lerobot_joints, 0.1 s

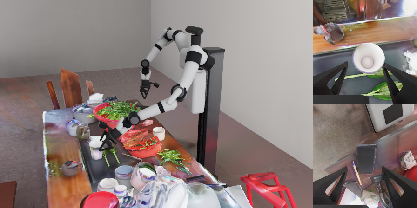R joints -67 91 -100 -100 -63 -35 -20, 198 -414 119, 0 -1 -100, 42 91 -1, 89. L joints -31 17 -29 -54 36 17 1, 651 209 71, 78 -12 -62, -16 -99 -1, 90. Camera 845 1713 860, -31 -89 -34, -94 33 0
{"right_j1.pos": -67.3, "right_j2.pos": 90.8, "right_j3.pos": -99.9, "right_j4.pos": -100.2, "right_j5.pos": -62.9, "right_j6.pos": -34.9, "right_j7.pos": -19.7, "right_grip.pos": 99, "left_j1.pos": -31.1, "left_j2.pos": 16.8, "left_j3.pos": -29.0, "left_j4.pos": -53.9, "left_j5.pos": 36.4, "left_j6.pos": 17.5, "left_j7.pos": 1.2, "left_grip.pos": 100}

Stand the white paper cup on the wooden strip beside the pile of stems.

{"right_j1.pos": -67.3, "right_j2.pos": 90.8, "right_j3.pos": -99.9, "right_j4.pos": -100.2, "right_j5.pos": -62.9, "right_j6.pos": -34.9, "right_j7.pos": -19.7, "right_grip.pos": 100, "left_j1.pos": -34.8, "left_j2.pos": 5.6, "left_j3.pos": -17.0, "left_j4.pos": -38.1, "left_j5.pos": 21.7, "left_j6.pos": 13.7, "left_j7.pos": -6.5, "left_grip.pos": 100}
